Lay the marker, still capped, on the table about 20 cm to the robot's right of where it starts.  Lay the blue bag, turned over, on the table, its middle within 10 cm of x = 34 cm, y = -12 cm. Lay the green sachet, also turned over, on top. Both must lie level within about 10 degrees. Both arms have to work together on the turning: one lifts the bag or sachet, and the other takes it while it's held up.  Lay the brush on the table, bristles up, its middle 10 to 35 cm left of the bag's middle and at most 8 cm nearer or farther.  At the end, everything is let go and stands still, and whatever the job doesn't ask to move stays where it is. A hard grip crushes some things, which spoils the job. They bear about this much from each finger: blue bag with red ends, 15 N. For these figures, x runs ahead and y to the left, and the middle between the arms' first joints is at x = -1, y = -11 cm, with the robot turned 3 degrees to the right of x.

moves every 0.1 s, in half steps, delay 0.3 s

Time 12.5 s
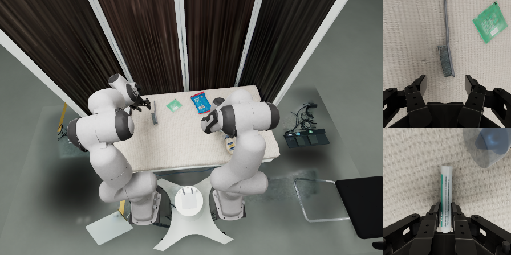C562 R531805413500600500478500402015e546652346 L412773435527596505596473509058e415649334

R499504502 L499504511
R498504501 L499506511499494498500
R499504502 L499508511498492499500
R501504502 L498512513499490498500
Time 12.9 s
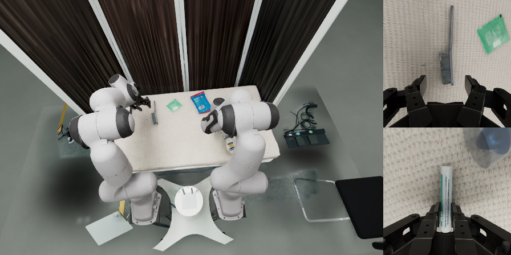C562 R531805413500600500478500402015e546652346 L411776438528596507594472518058e414651337

R501504502 L498512513499492498500
L500506508
L501502504
hold
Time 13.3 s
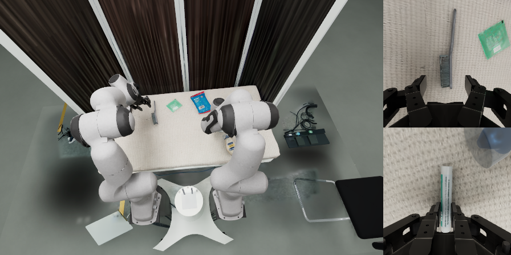C562 R531806413500600500478500402015e546653347 L411777440528596507593471524058e414652339

hold
hold
R500500500500500500514 L508530500
R500498500500500500512 L516558499
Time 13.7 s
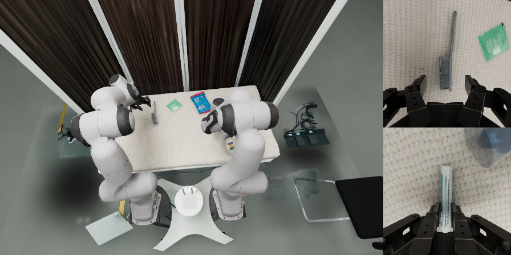C562 R530806413500600500478500402015e546653347 L411778441528596508592470525058e414653340

R500498500500500500512 L521572502
R500498500500500500505 L522568504
L520560503
L513548502
